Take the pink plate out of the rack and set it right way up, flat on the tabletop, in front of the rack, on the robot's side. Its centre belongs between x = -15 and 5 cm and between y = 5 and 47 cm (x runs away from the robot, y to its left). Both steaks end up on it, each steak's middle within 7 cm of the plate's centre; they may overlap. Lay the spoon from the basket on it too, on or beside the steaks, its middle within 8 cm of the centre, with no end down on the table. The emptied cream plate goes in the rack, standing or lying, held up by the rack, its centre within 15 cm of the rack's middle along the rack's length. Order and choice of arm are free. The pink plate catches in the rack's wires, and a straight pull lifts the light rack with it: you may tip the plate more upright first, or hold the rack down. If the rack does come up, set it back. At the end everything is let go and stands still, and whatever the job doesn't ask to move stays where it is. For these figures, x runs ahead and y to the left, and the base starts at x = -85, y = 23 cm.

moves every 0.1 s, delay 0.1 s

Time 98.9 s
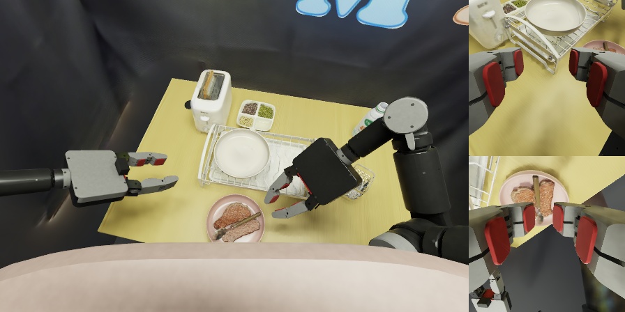C561 R532671294445579475541500409031e591610263 L447663322567564538550499413076e341585236 E500562

R528476505
R515488503
R503498502
hold
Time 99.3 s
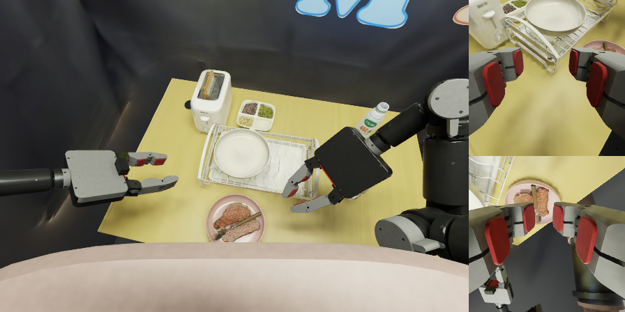C561 R542663295445580476541501409031e595607267 L447663322567564538550499413076e341585236 E500562

hold
hold
hold
hold
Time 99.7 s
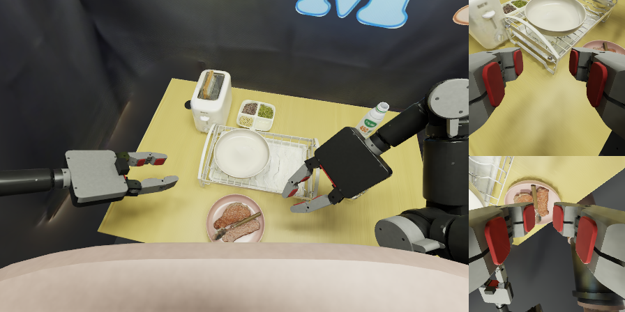C561 R542663295445580476541501409031e595607267 L447663322567564538550499413076e341585236 E500562

hold
hold
hold
hold
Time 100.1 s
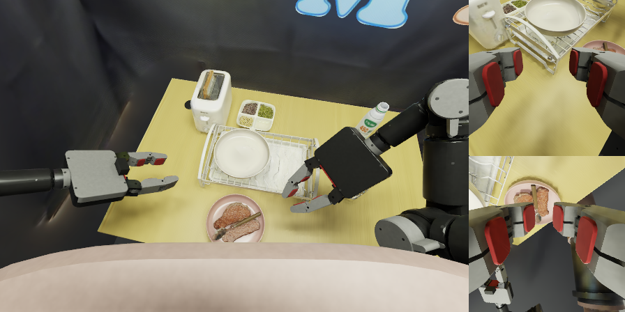C561 R542663295445580476541501409031e595607267 L447663322567564538550499413076e341585236 E500562

hold
hold
hold
hold
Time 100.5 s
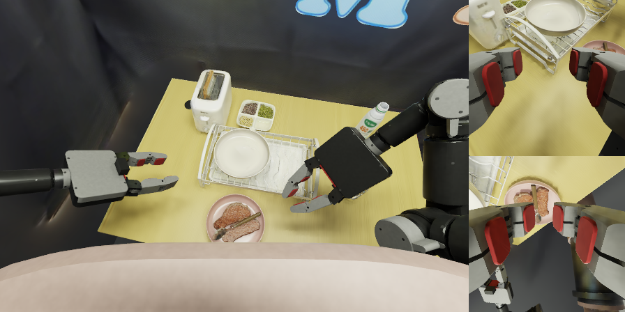C561 R542663295445580476541501409031e595607267 L447663322567564538550499413077e341585236 E500562

hold
hold
hold
hold
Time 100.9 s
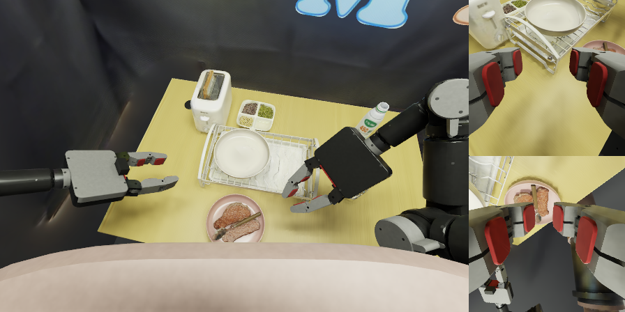C561 R542663295445580476541501409031e595607267 L447663322567564538550499413077e341585236 E500562

hold
hold
hold
hold
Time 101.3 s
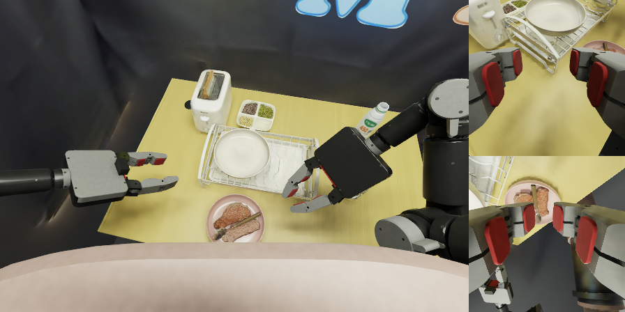C561 R542663295445580476541501409031e595607267 L447663322567564538550499413078e341585236 E500562

hold
hold
hold
hold
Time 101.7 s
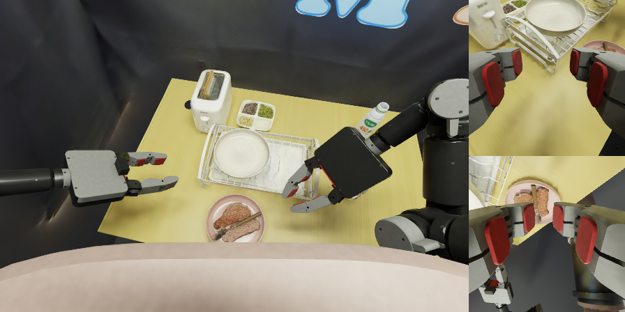C561 R542663295445580476541501409031e595607267 L447663322567564538550499413078e341585236 E500562

hold
hold
hold
hold
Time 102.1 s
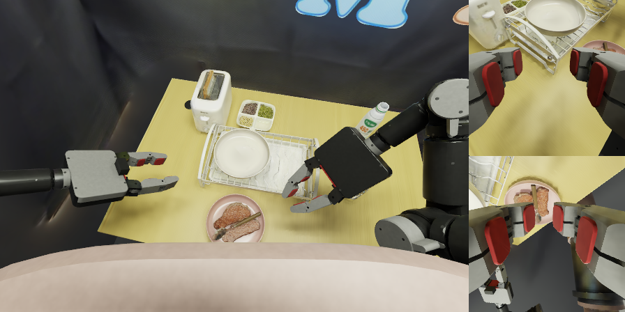C561 R542663295445580476541501409031e595607267 L447663322567564538550499413078e341585236 E500562

hold
hold
hold
hold
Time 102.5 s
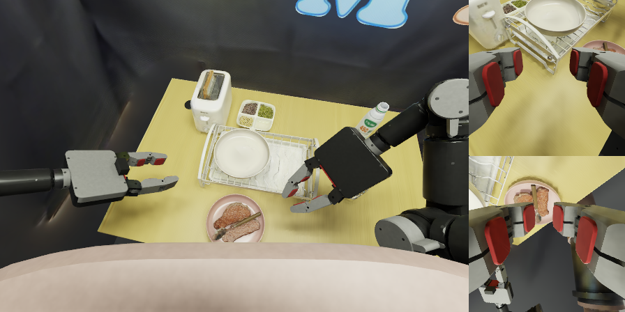C561 R542663295445580476541501409031e595607267 L447663322567564538550499413078e341585236 E500562

hold
hold
hold
hold
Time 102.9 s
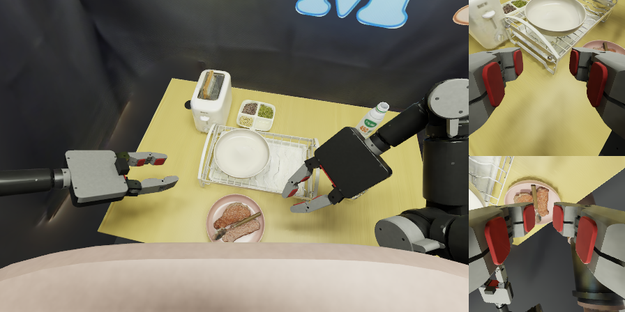C561 R542663295445580476541501409031e595607267 L447663322567564537550499413077e341585236 E500562

hold
hold
hold
hold
